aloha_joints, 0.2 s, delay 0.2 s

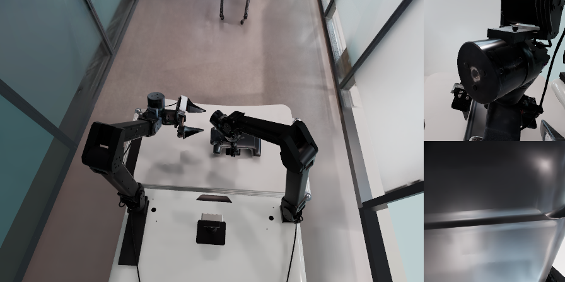R joints 44 107 75 -51 23 -42, 303 -83 41, 30 -19 -93, 95 -1 31, 86. L joints -13 91 43 29 77 20, 300 64 190, -1 -100 -6, -100 1 2, 87. Camera -174 5 920, 47 2 -88, 6 -100 1
[-0.226, 1.594, 0.757, 0.507, 1.352, 0.346, 0.99, 0.768, 1.863, 1.312, -0.889, 0.400, -0.737, 0.98]

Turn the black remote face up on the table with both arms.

[-0.226, 1.594, 0.757, 0.507, 1.352, 0.346, 1.00, 0.761, 1.870, 1.322, -0.897, 0.393, -0.743, 1.00]
